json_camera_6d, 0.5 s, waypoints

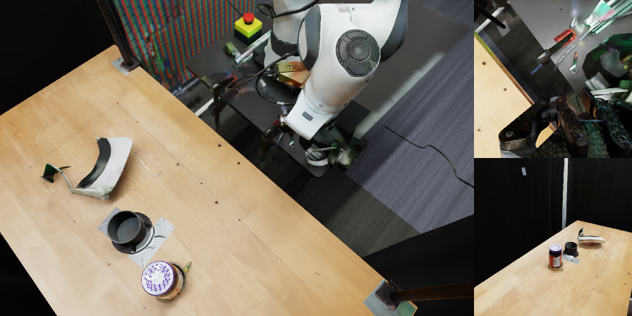R 155 -68 780, -8 27 96, 99 -8 10, 30. Camera 785, 1 -45 -89
{"arm": {"position": [0.155, -0.068, 0.780], "rotation": [-0.100, -0.961, 0.259, 0.992, -0.075, 0.103], "gripper": 0.030}}

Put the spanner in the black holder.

{"arm": {"position": [0.170, -0.062, 0.785], "rotation": [-0.125, -0.957, 0.263, 0.992, -0.113, 0.062], "gripper": 0.030}}
